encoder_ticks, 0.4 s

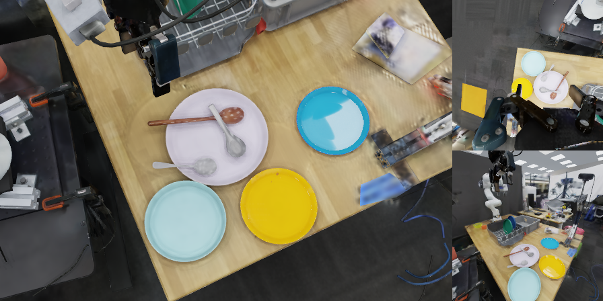R joints -2 -22 0 -124 -18 95 -18, 407 -96 505, -13 -30 -95, -32 91 -24, 88. Camera 440 -396 1073, 7 28 -96, 97 -25 0
2023,1802,2045,642,1849,3130,1842,88

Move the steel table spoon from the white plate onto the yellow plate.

2006,1916,2031,535,1921,3370,1889,88
